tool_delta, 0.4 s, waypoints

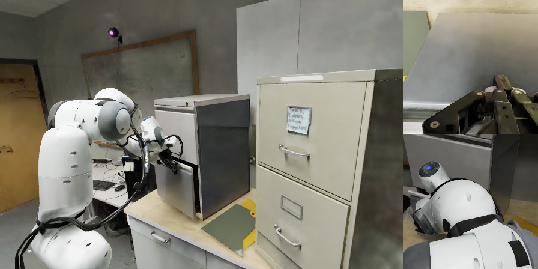R -176 465 1077, 30 92 26, -66 0 75, 0. Camera 760, -1 24 97, 100 5 0

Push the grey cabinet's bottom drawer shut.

R471505516499499496500
